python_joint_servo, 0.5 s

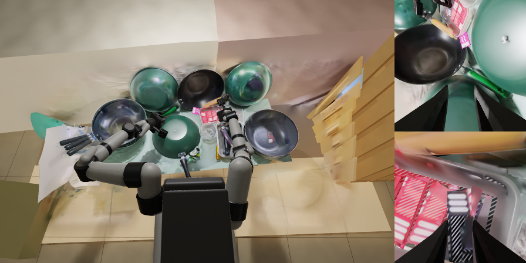R joints -28 9 -12 -54 1 37 -25, 626 -192 34, 53 24 -82, 42 -91 1, 30. L joints -47 67 -64 -103 -32 -18 -6, 481 159 220, 55 -61 -58, -39 43 -82, 32. Camera -157 -1 1313, 46 -2 -89, -2 -100 1
right.servo_j([-0.486, 0.162, -0.206, -0.945, 0.012, 0.639, -0.438])
right.gripper.move(0.030)
left.servo_j([-0.814, 1.168, -1.108, -1.798, -0.556, -0.313, -0.113])
left.gripper.move(0.032)

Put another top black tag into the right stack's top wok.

right.servo_j([-0.454, 0.234, -0.234, -1.147, 0.115, 0.785, -0.382])
right.gripper.move(0.024)
